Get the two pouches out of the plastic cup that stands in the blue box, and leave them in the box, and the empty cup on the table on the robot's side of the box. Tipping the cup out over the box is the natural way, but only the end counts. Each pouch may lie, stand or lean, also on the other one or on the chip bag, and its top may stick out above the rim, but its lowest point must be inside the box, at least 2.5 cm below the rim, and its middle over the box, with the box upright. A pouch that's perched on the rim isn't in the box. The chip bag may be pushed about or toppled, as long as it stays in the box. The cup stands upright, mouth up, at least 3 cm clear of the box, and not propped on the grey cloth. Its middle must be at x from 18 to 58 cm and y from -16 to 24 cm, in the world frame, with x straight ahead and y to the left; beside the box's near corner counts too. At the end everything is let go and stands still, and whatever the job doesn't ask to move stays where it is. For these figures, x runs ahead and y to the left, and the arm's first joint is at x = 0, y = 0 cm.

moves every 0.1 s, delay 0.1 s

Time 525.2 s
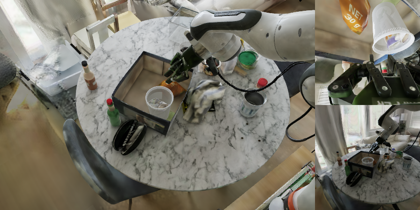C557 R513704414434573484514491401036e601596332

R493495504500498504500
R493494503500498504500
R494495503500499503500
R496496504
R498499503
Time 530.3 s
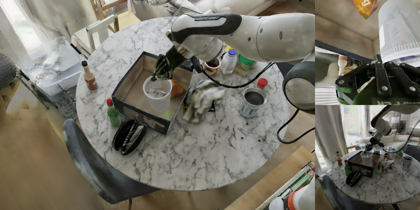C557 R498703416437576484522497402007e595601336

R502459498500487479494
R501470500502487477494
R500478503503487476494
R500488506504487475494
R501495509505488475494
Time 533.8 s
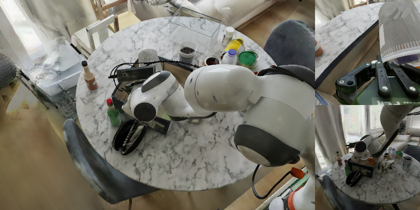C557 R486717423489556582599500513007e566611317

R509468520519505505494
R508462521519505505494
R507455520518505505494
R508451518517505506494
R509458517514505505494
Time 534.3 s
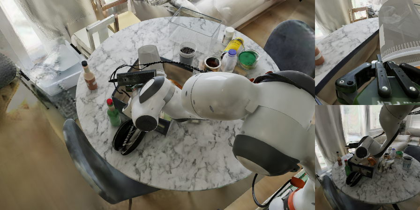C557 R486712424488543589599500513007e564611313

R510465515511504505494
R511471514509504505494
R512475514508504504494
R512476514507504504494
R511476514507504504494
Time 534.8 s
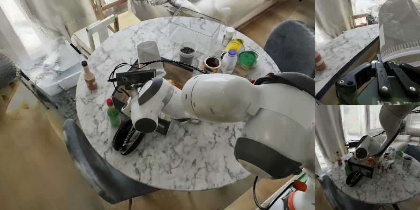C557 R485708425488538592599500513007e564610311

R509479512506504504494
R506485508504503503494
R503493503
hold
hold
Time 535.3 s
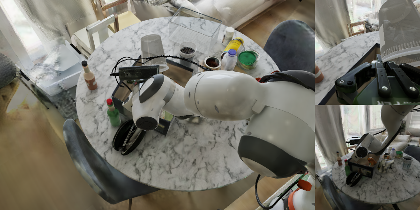C557 R488702428490533594600504509007e566609311

R499502499
R499502500
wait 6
R500490500493502502494
R500479500486503504494
R502471499479505505494
R502464497475505506494
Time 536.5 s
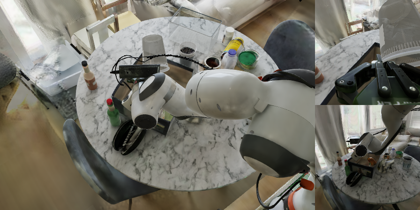C557 R489701428493537593600506505007e568607311

R505465491473504507494
R508469485473504508494
R511476477473503508494
R515481470472503508494
R517485467472503508494
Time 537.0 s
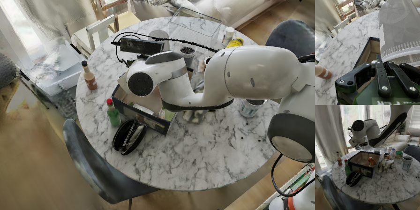C557 R492689425497562578599515492007e579599314

R520485466473503508494
R523487465474504508494
R524488463474504508494
R526489460474504508494
R527490458474504508494
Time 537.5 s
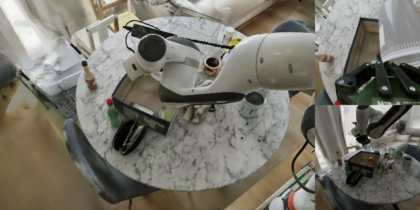C557 R499685413495585552595520476007e592591313

R528490456474504508494
R529490454474504509494
R529491454475504509494
R529492453475504510494
R521493466482502508494
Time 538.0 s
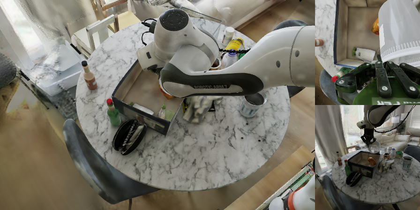C557 R509684399492596526591518463007e602587309

R520493466482502508494
R520495463481503509494
R515495471485502508494
R518497469484503509494
R520498466481504509494
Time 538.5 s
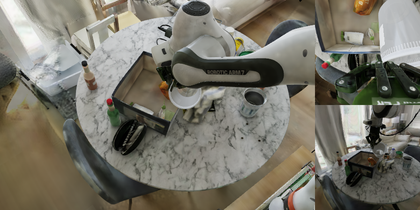C557 R517684386486599504587514454007e609585305

R516498474485502508494
R517501474483503509494
R517504471481504510494
R518509468478505512494
R519512470477506512494
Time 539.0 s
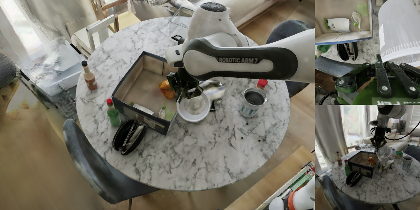C557 R524687375481597483584507445007e614584304

R517518472477506512494
R516522474477507513494
R509516483484505511494
R505523489486505510494
R503528491486505510494
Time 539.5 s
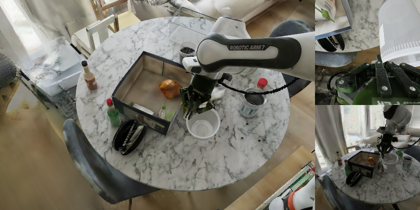C557 R532695363470586459578497438007e616584305

R501531493486504509494
R500538499487504509494
R497539505489504508494
R495537509491504508494
R494529511493503507494
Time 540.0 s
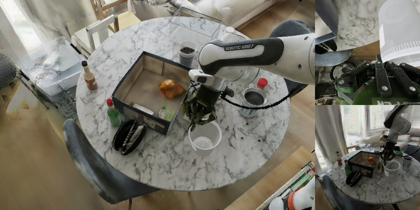C557 R534708357463576447575490435007e610586310

R493523512496502506494
R491517514499501505494
R490514515501501505494
R490511515501501505494
R490510515502501505494
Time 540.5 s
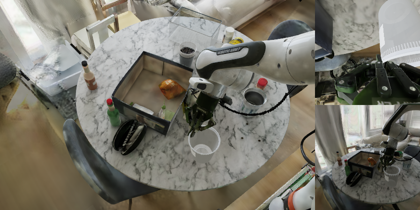C557 R535717356462573442575487435007e603589316

R491510515502501505494
R491511515502501505494
R491511515502502505494
R491511516503502505494
R491508516503502505494
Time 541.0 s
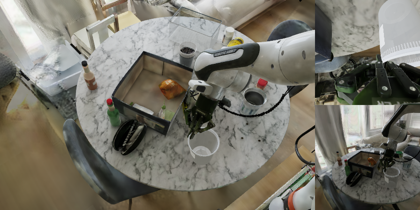C557 R535720356462572441575486435007e601590318

R491505517503502505494
R491503517504502505494
R491502517504502505494
R491502516504502504494
R491502516504502504494
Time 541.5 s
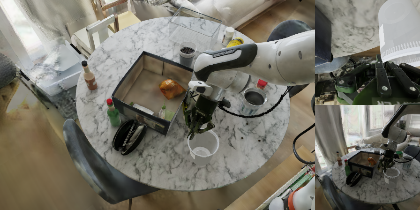C557 R535721357461571442575487435007e600591319

R493503514503502503494
R495503510502501502494
R498503505
R499502502
hold
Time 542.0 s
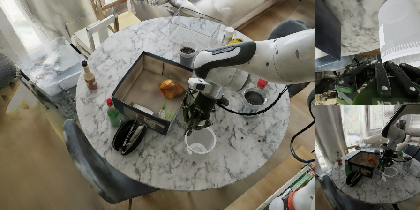C557 R533721360458571444574491434007e599591320

hold
hold
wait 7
R501501499500500500530
R501500499500500500530
R501499499500500500528
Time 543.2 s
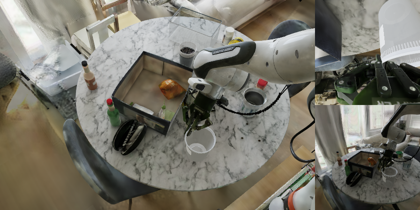C557 R533722360458572444574491434012e599591320

R500496499500500500520
R501481501500500501511
R502468503
R506448507
R511430511
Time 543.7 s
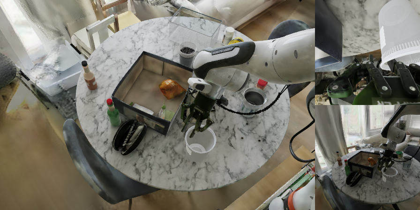C557 R532721361458572445574492434037e599591320

R517422513
R521421515
R519441509497501498500
R515462502497500498500
R511479495497500497500
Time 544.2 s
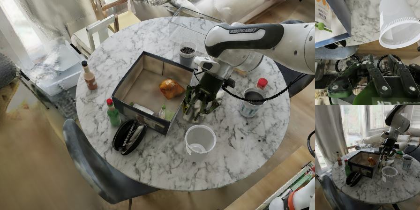C557 R535701368456572446574496433037e608587315

R508488492496499497500
R508490492496499497500
R508490492496499497500
R506490495498500497500
R504491498
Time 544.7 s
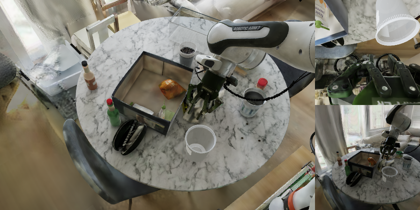C557 R537699367458572444575493434037e610586314

R502492499
R501495499
hold
hold
R499503499
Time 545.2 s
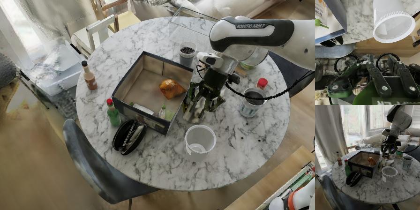C557 R538696367458572444574492434037e611586312

R499503499
R500503499
R500503500
R500503500
R500502501
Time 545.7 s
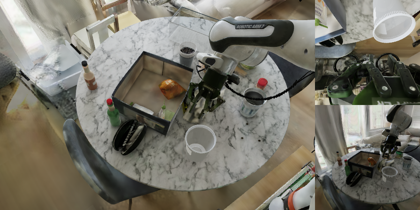C557 R538696367459572444574491434037e611586312

R500502501
R499502501
R499502501
R499501502
R499501502
R499501502
R499501502
R499501502
R499501502
R499501501
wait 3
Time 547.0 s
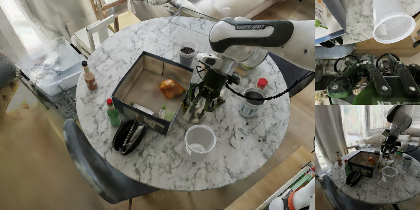C557 R538696367459572444574491434037e611586312

done
